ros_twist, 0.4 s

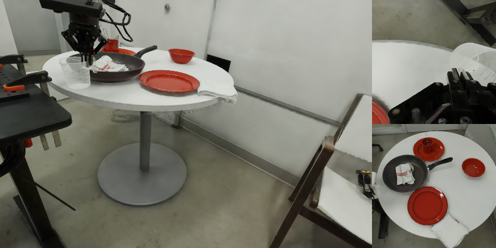R 324 -128 112, -4 4 -100, -66 75 5, 4. Camera 26 -760 307, 69 51 -51, 65 -75 13

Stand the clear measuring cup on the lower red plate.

twist: {linear: {x: 0.138, y: -0.048, z: 0.092}, angular: {x: -0.01, y: -0.01, z: 0.00}}
gripper: {position: 0.000}
